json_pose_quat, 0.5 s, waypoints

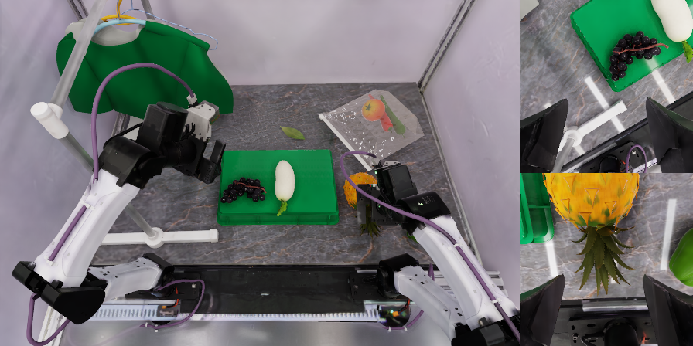R 165 -275 114, 48 -3 -88, -1 -100 3, 83. L 234 168 284, 57 -36 -73, -52 -86 2, 84. Camera -178 10 942, 50 3 -87, 1 -100 -3
{"right": {"position": [0.165, -0.275, 0.114], "rotation": [0.016, 0.969, -0.003, 0.248], "gripper": 0.083}, "left": {"position": [0.234, 0.168, 0.284], "rotation": [0.105, 0.898, -0.247, 0.349], "gripper": 0.084}}

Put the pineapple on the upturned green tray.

{"right": {"position": [0.171, -0.268, 0.118], "rotation": [0.000, 0.965, 0.014, 0.260], "gripper": 0.084}, "left": {"position": [0.234, 0.168, 0.283], "rotation": [0.107, 0.897, -0.244, 0.353]}}
